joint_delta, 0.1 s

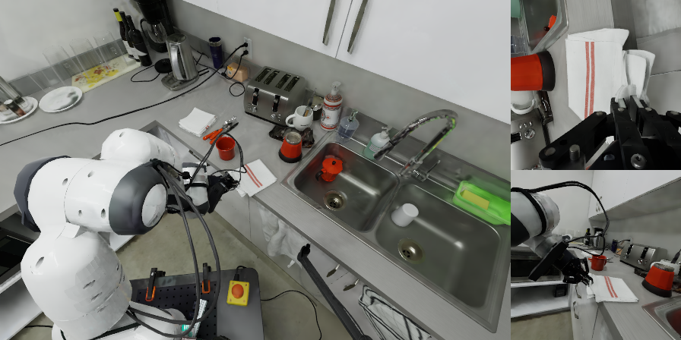R joints -18 18 1 -136 -109 138 56, 506 -264 15, 30 -76 -58, -29 51 -81, 10. Camera -41 -291 862, 59 -6 -81, -11 -99 0

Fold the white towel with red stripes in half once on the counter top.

R462452482515671628285490
